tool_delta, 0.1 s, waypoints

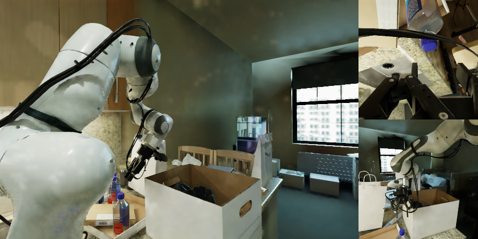R -237 265 821, -51 79 -35, 45 -10 -89, 56. Camera 510, 0 0 100, 100 1 0

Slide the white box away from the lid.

R525483483512511528506
